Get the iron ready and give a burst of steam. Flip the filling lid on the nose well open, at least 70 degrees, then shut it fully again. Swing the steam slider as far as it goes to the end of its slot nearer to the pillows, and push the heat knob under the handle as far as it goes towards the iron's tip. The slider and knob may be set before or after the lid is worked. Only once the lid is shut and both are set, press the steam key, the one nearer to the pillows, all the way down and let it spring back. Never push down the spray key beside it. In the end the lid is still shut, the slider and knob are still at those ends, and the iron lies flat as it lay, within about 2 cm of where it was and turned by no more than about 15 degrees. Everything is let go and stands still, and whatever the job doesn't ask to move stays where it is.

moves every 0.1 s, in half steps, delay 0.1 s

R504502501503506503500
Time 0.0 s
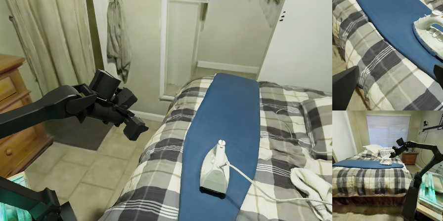C536 R479607380559564549562502422086

R511502501508510506500
R524510503516522512500
R537512503524534518500
R550520507533548525500
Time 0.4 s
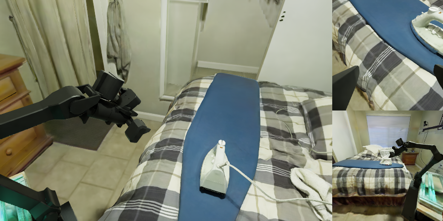C536 R483609381561564547551514415086

R561520508543558531500
R570524510550568533500
R574526510554572533500
R576526510555572529500
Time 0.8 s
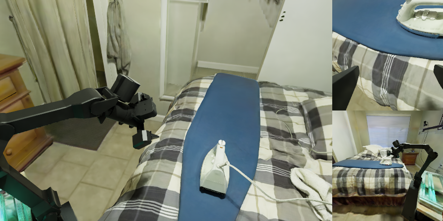C536 R497615382567564538503548413086

R576526510557572528500
R575526512560572525500
R576526510560574525500
R574524510562574523500
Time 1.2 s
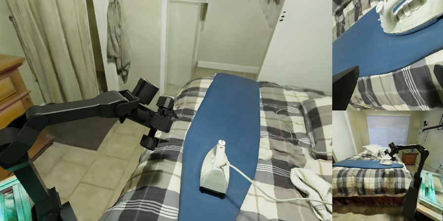C536 R512621385572564527455573449086

R576526510561574521500
R574526510562574516500
R575524512561572515500
R574524510562572512500
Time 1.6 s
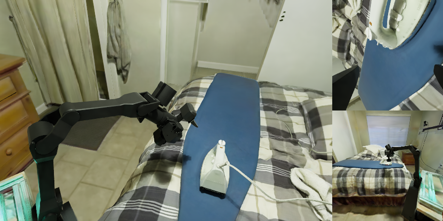C536 R527627387575564515434575511086

R576526510564574511500
R572522509561570508500
R568522508558568505500
R554516506547554502500
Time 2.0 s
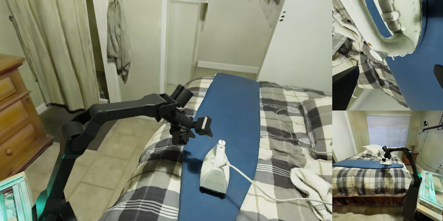C536 R540632389576565505448558563086

R545512505536544501500
R529508506523528501500
R518504503516518499500
R506502500508508500500
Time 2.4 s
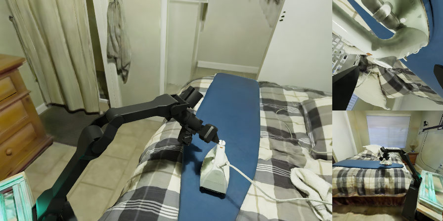C536 R548635390576565497469540586086

hold
hold
hold
hold
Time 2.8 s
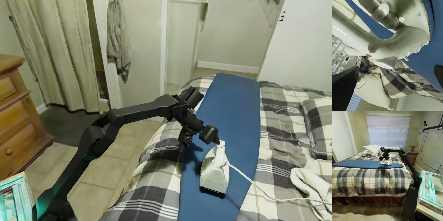C536 R548635390576565497470539587086

R511502501499500498500
R518506503501500496500
R536512501505502488500
R551524501508504485500
R550524493508506485500
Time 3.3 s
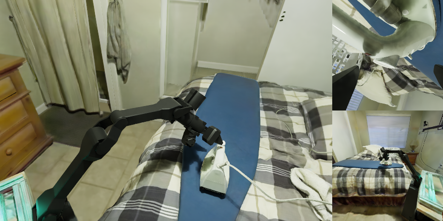C536 R553637390579561498473538588086

R541518485508506487500
R531510486508506491500
R527508487506506494500
R522500491503504497500
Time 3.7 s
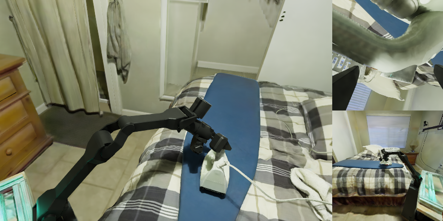C536 R562640387584554497480535591086

R521500493
R517500495499502498500
R515500493
R514502491
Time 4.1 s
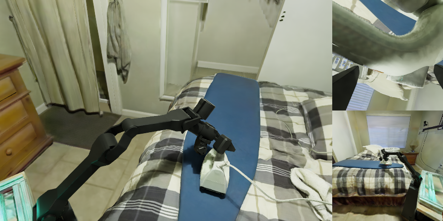C536 R565640387585553496482535592086

R514504490
R512504490
R510504491
R507510496
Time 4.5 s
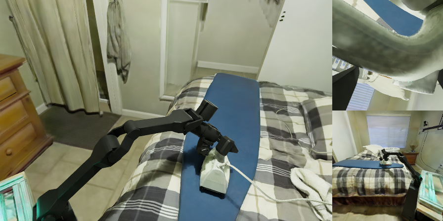C536 R567640385585553497482535592086

R506514498
R504512499
R501508497
R501498502499502498500
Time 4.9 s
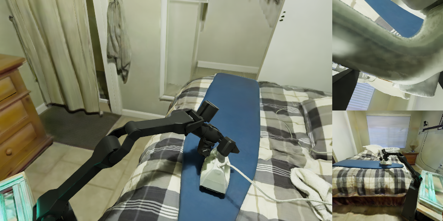C536 R568641385585552497482535592086

R500494508501500496500
R495490512499498496500
R488488514496496501500
R470486518492492507500
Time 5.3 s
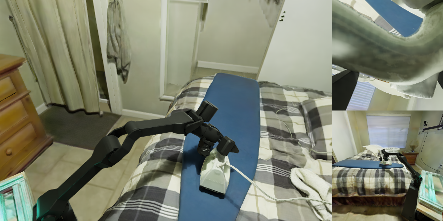C536 R567640387586551497482536592086

R458486519486490510500
R459492517478484509500
R466498511470478505500
R472506504458470500500
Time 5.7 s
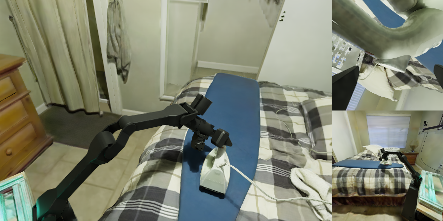C536 R559638390583556498470547583086

R479506498449466497500
R478510496440460496500
R476514497434454495500
R476514497432454492500
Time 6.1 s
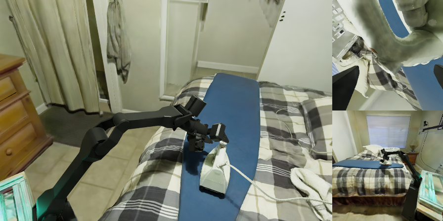C536 R556639389584554500455571554086

R475514495431456492500
R476514497431456492500
R474512498431456492500
R474512498430458490500
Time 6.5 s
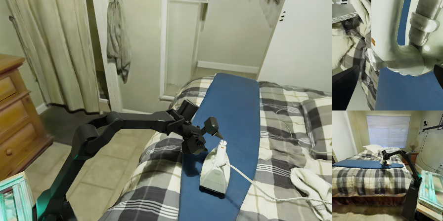C536 R550642388586550504450586493086

R475514495430458490500
R476516497430458490500
R476514497429458488500
R476516497429460488500
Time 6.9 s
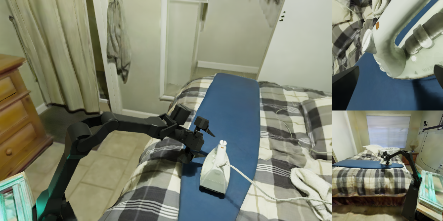C536 R545645387588547507466572440086

R476516497429462488500
R477516499429462488500
R476518497427462489500
R479514498438468490500
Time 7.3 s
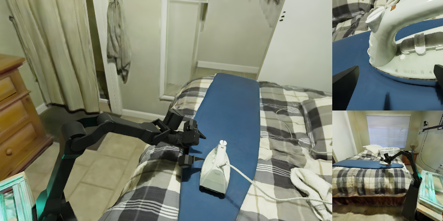C536 R541647387589545509492535407086

R482512497446474489500
R489510497466482492500
R493504498480488496500
R496502499491496499500
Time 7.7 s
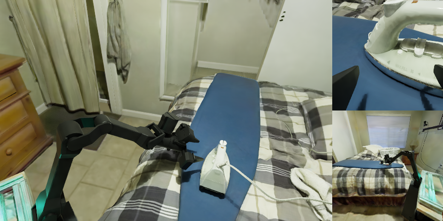C536 R538649387590543511507510401086

hold
hold
hold
hold
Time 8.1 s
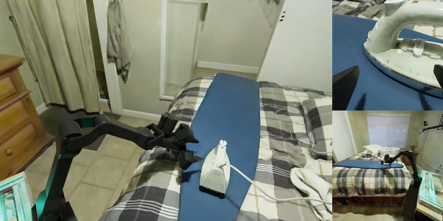C536 R538649387590543511508508401086

R510504497
R518504498
R538512494502504499500
R551516490501508497500
R547516490
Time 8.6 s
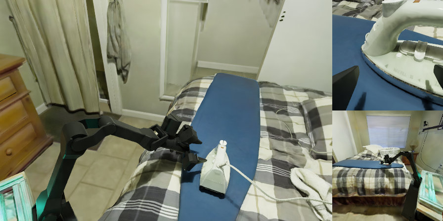C536 R544651386590542509506508401086

R534512494
R521504508
R514500517
R510500524500498500500
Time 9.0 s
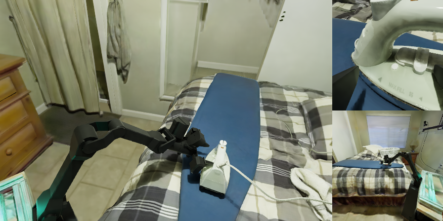C536 R549653386590542508505508400086

R510498524
R509496522
R508500520501498502500
R504502511
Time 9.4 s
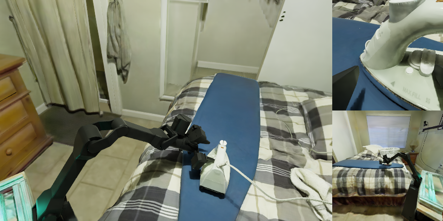C536 R551653390590542508505508400086

R502500506
R491494505
R483492505
R472490504498494501500
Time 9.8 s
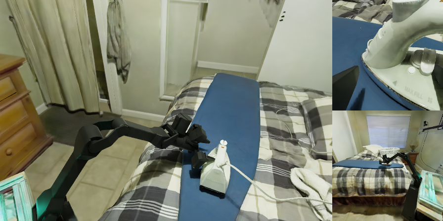C536 R550653391590543509506508400086

R469484501494492500500
R478478503483490499500
R491476505476490497500
R497468509461482495500
